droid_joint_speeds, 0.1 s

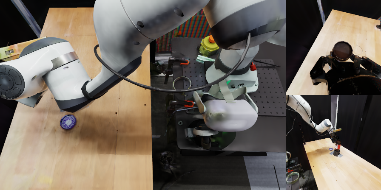R joints 55 40 -42 -99 -19 131 -79, 674 108 165, 23 -58 -78, -93 -38 1, 71. Camera 315 471 743, 4 -45 -89, -100 -7 -1

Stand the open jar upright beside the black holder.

[-0.03, -0.02, 0.03, 0.00, -0.03, -0.01, 0.02, 0.65]
